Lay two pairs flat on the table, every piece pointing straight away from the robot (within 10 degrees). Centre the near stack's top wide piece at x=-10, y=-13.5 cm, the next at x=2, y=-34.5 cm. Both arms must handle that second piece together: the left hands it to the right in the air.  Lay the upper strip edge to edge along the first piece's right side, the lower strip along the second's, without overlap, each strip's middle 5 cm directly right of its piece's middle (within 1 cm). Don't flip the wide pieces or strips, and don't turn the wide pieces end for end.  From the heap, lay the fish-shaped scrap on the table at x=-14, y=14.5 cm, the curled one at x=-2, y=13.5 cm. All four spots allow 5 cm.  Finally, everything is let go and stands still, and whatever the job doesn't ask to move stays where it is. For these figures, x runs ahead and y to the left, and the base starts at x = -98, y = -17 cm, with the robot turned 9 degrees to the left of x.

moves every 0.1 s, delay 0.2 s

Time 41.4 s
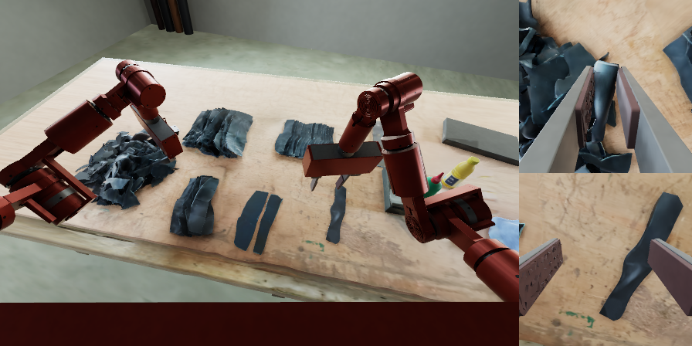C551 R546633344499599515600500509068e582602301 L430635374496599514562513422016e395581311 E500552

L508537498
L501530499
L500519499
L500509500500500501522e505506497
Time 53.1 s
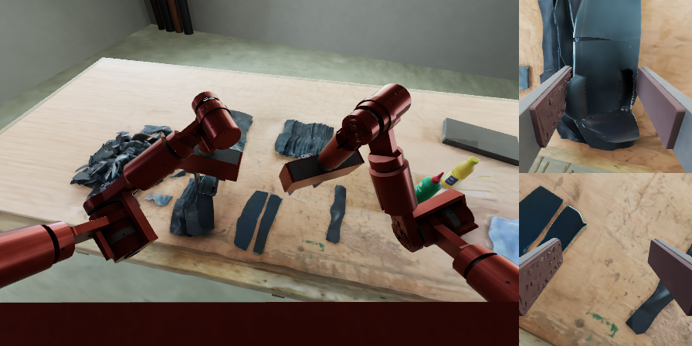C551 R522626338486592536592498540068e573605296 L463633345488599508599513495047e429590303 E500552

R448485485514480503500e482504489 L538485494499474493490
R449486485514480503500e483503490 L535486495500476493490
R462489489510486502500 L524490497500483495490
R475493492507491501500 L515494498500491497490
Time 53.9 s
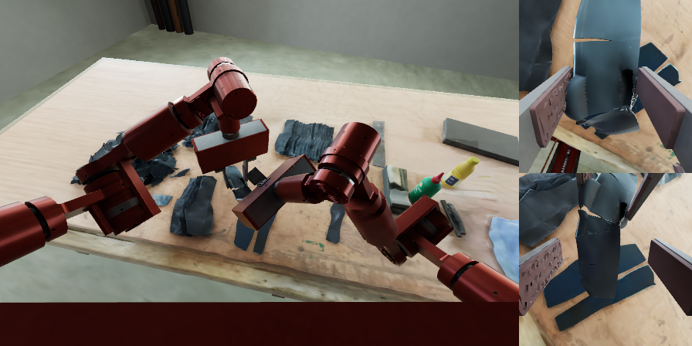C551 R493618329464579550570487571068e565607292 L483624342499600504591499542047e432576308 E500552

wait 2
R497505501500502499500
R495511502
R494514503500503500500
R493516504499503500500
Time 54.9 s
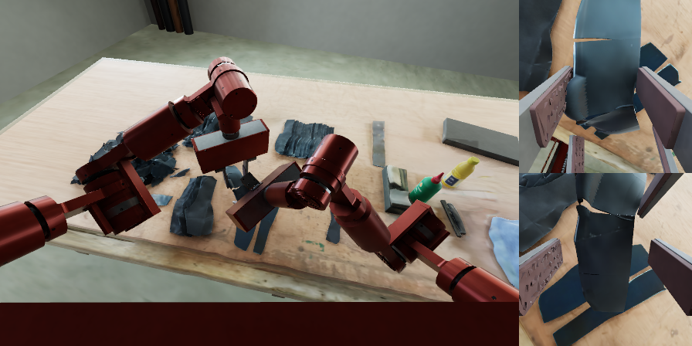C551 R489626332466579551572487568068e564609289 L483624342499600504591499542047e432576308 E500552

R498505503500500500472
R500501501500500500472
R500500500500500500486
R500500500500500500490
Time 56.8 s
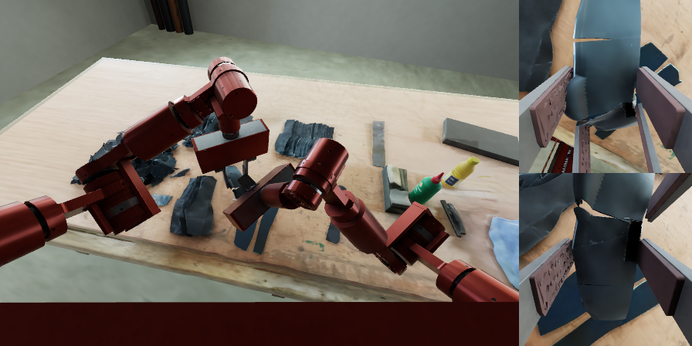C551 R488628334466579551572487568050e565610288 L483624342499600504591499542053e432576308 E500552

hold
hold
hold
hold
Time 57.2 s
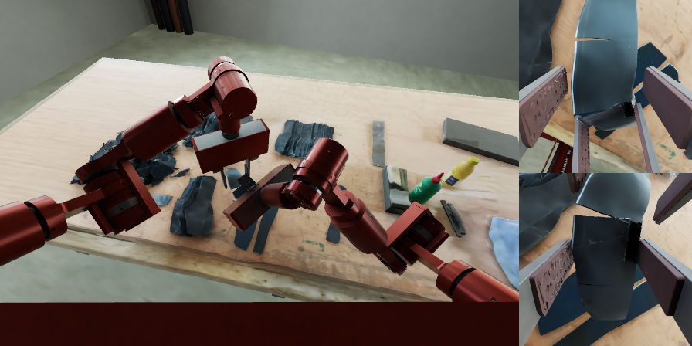C551 R488628334466579551572487568050e565610288 L483624342499600504591499542058e432576308 E500552

L500499500500500500512
L500500500500500500512
L500500500500500500505
hold
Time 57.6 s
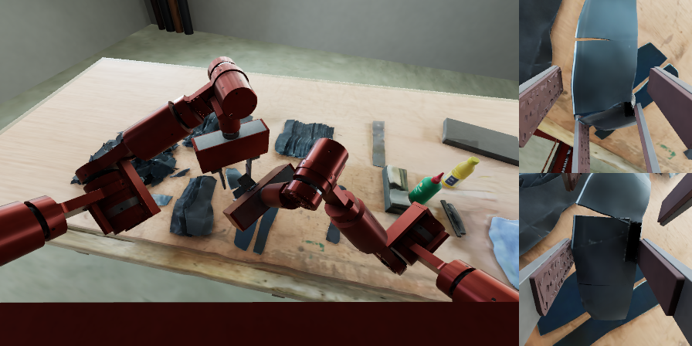C551 R488628334466579551572487568050e565610288 L483624342499600504591499542070e432576308 E500552

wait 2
R504500500499502500490 L500499500
R508501501498505499490 L499498500
R521502503495511499490 L498488504
R532503505492517499490 L497479508
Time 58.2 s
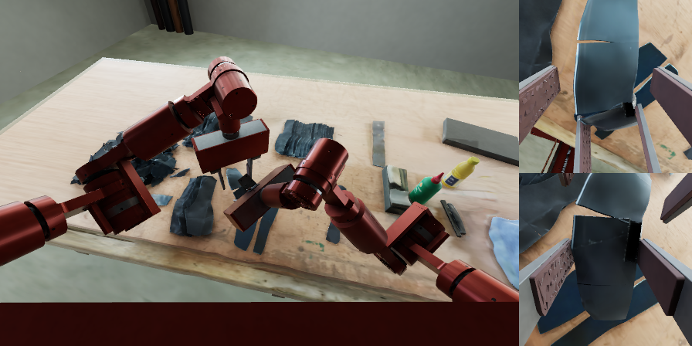C551 R489629334469580551574487566050e565610289 L483624342499600504591499542070e432574308 E500552

R542504507490522498490 L482479505500503500500
R547505507489525497490 L468484500499506500500
R549505507488526497490 L456494494498508500500e460510509
R550505507487526497490 L451501490499509499500e453516507
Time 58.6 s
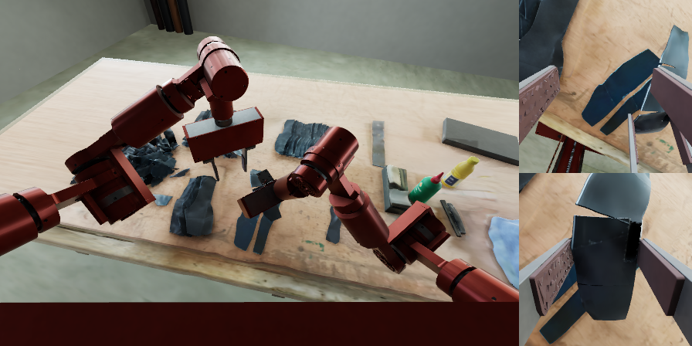C551 R506631336486588546591493541050e565608290 L475616344499600503592499538070e426573310 E500552

R550505507487526497490 L450504490499509500500
R550504507488527497490 L452504490498509500500
R548504507488526498490 L465502492498507500500
R547505507489525498490 L477502495499504500500
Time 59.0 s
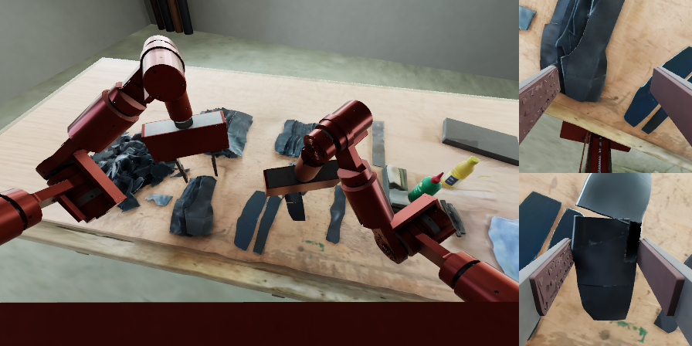C551 R527633339505595530600493504050e567605294 L456617339501600501597499525070e411578312 E500552

R532513500489517499490 L490500498
R517520494489510500490 L497500500
R506524490491505501490
R500524489493502502490
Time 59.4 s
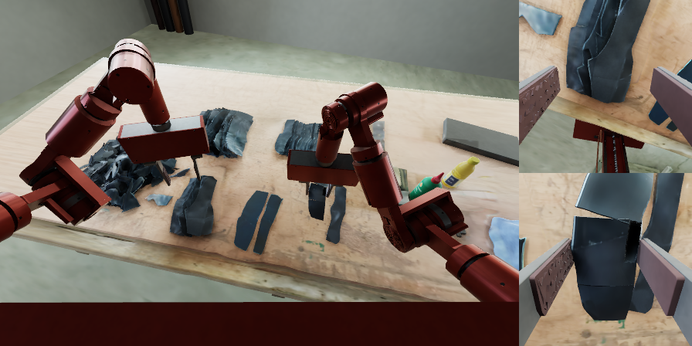C551 R541639339513599510597490479050e570604296 L449618338500600500598500522070e404580312 E500552

R499520491494500501490
R500516493495500501490
R500509496
R500503499
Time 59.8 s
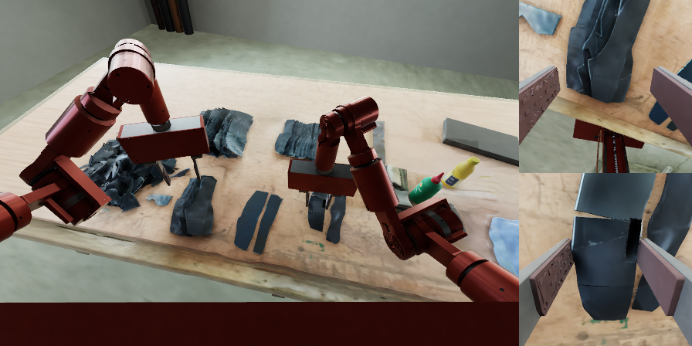C551 R541647336511599503597490478050e571607294 L449618338500600500598500522070e404580312 E500552

R500500500
hold
hold
R502502499
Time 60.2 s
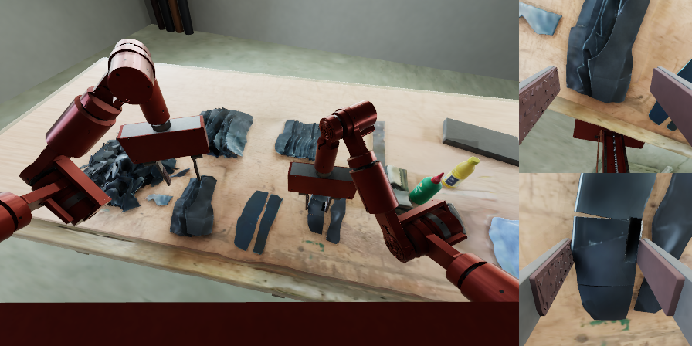C551 R541648335511599502597490478050e571607293 L449618338500600500598500522070e404580312 E500552

R505506498498501500490
R506508498
R505508498498500501490
R503504498498500501514
R501501499499500500509
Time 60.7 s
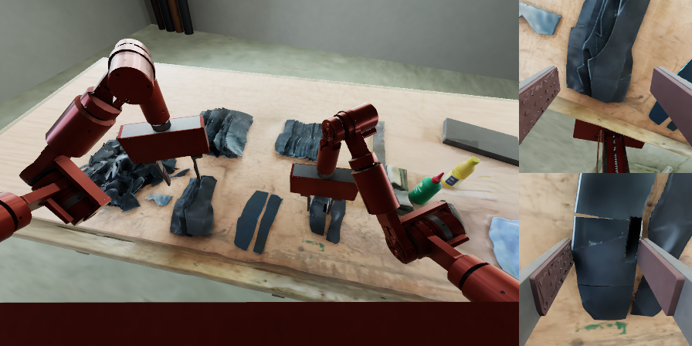C551 R543651335510599500597490478050e572608293 L449618338500600500598500522070e404580312 E500552

hold
hold
hold
hold
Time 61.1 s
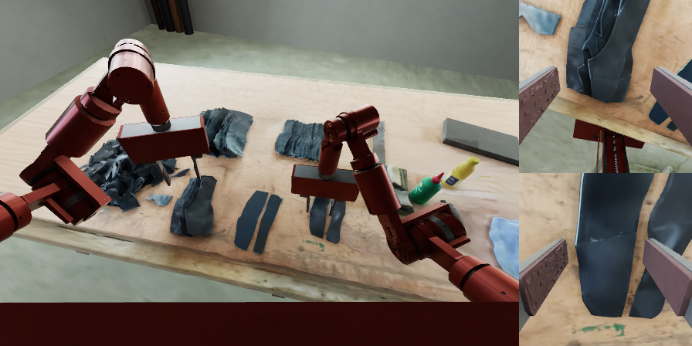C551 R544651335510599499597490478059e573609293 L449618338500600500598500522070e404580312 E500552

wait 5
R500493500
R500487500
R499476507500495500500
R498467514500490500500
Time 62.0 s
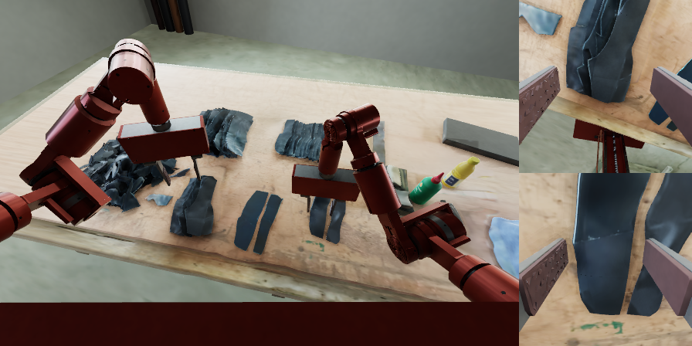C551 R544649334511599498597489477059e573606295 L449617338500600500598500522070e404580312 E500552

R497463520501487500500
R496462523501484500500
R497472517500488500500
R498482511500493500500
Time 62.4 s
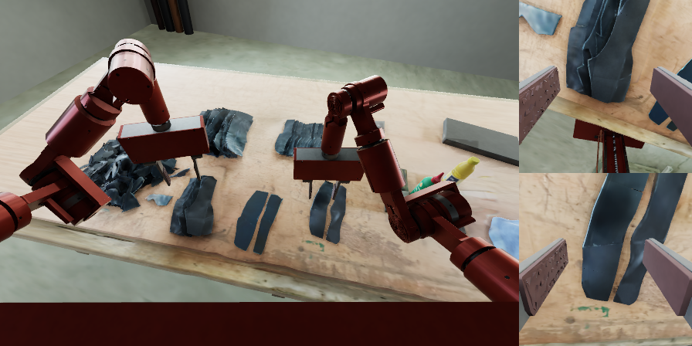C551 R543634342511599501599489496059e572598301 L449617338500600500598500522070e404580312 E500552

R499492505500497500500
R499497501
hold
hold
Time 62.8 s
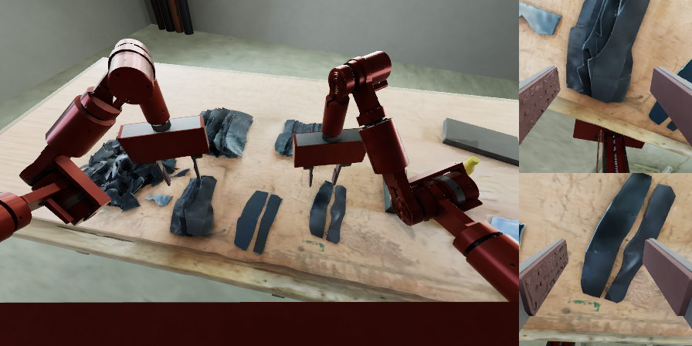C551 R543629345511599501599489502059e572591305 L449617338500600500598500522070e404580312 E500552

hold
hold
hold
hold
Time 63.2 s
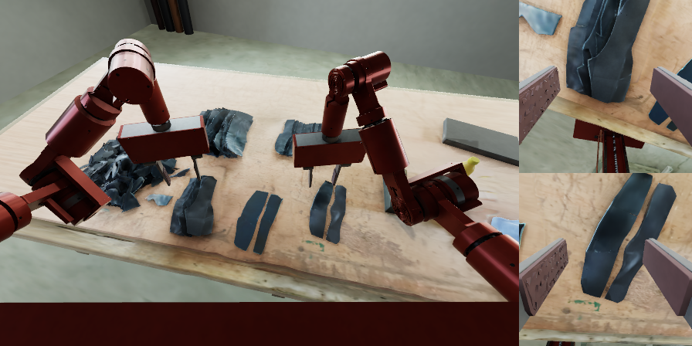C551 R543630345511599501599489502059e571592305 L449617338500600500598500522070e404580312 E500552

hold
hold
hold
hold
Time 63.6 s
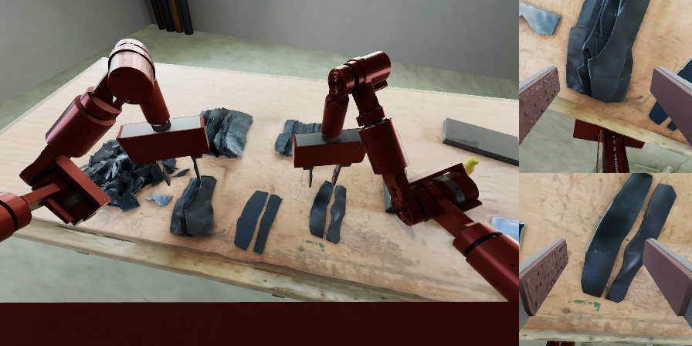C551 R543630345511599501599489502059e571592305 L449617338500600500598500522070e404580312 E500552

hold
hold
hold
hold
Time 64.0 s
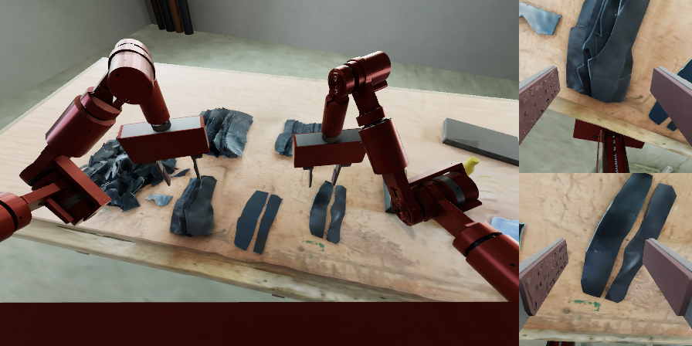C551 R543630345511599501599489502059e571592305 L449617338500600500598500522070e404580312 E500552

done
